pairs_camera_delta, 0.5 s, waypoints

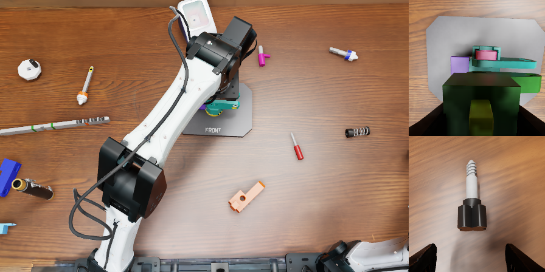R 583 11 874, 25 -27 93, 91 40 -13, 57. L 21 -106 819, -3 9 100, 100 1 3, 46. Camera 896, 0 -31 -95

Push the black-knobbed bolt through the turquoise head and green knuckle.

R: position x=+0 y=+0 z=+0 grip=+1 | L: position x=+5 y=-2 z=-7 rotation rx=+0.9 ry=+1.4 rz=+0.1 grip=-46
